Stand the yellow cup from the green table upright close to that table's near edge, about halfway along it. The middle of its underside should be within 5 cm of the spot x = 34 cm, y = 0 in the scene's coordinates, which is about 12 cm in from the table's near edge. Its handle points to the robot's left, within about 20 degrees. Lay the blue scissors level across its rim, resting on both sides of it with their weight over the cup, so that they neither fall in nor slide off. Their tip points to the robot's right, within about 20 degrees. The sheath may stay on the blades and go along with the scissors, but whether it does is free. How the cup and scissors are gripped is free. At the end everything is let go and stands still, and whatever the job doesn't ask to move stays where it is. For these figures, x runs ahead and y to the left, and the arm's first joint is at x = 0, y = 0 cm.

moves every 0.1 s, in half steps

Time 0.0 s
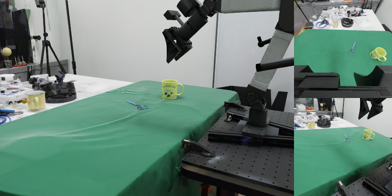C516 R525530511437568538550498587074

R502506518500498500466
R506510538500496498466
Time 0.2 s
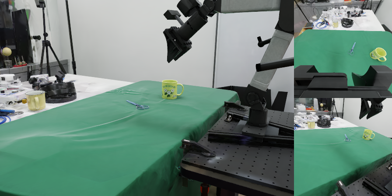C516 R525530511436567538550498587060

R511526579499488496480
R514542614498480492500
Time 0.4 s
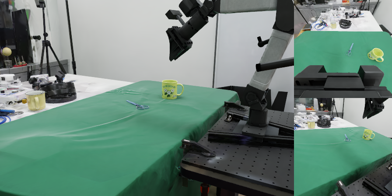C516 R527530520437566539552499586039

R514556634496472489500
R510560633496466489500
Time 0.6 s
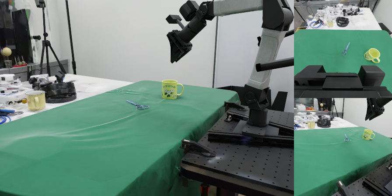C516 R529534530438569538551499586038

R506556634496460493500
R508554633498460492500
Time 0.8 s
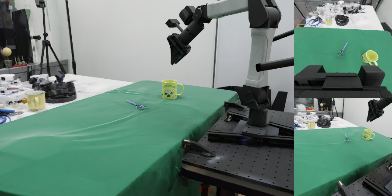C516 R530537542437570534546499589038

R510558633499460494500
R511562635499462494500
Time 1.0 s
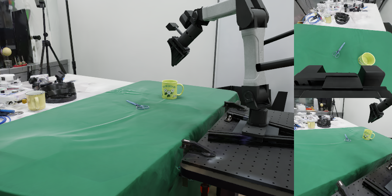C516 R532542558437573527539500592038

R511568635499464494500
R511574637501466496500
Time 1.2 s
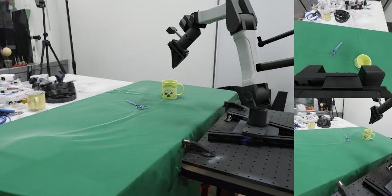C516 R534546570436574522533500594038

R510576625501468496500
R510578612501470496500
